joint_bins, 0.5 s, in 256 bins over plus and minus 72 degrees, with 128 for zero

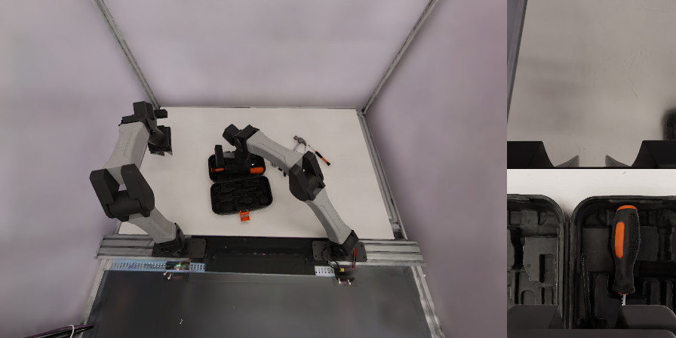R joints 48 141 129 -68 -16 -52, 321 72 37, -9 32 -94, 98 21 -2, 16. L joints 13 97 82 -53 2 5, 348 386 129, 39 6 -92, 14 -99 0, 30. Camera -123 14 843, 49 1 -87, 2 -100 0

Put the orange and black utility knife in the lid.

128 120 129 128 128 129 59 128 128 128 128 128 128 104
